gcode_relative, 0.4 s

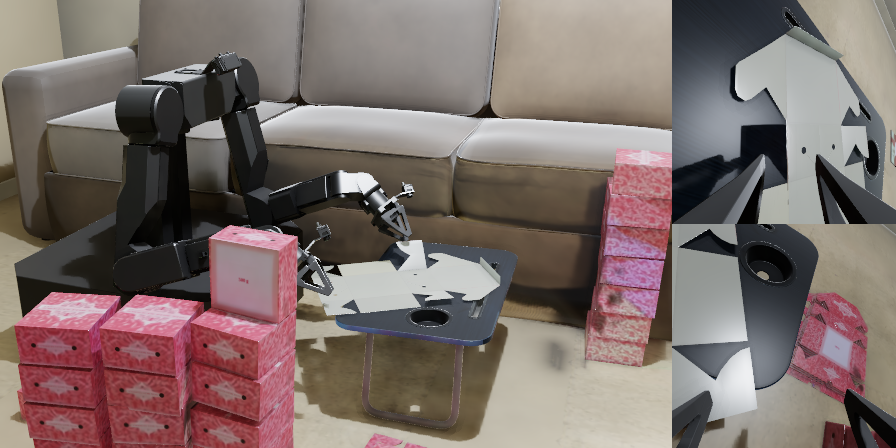R 444 -226 314, 80 1 -60, 29 -88 38, 99. L 521 140 320, 76 -19 -63, 37 -67 64, 39. Camera 992 -1665 1029, -32 88 -34, 94 34 0

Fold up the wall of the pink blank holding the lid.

T2 G91 G1 X12.7 Y-2.2 Z-11.0 A0.0 B0.1 C0.1 S39.7
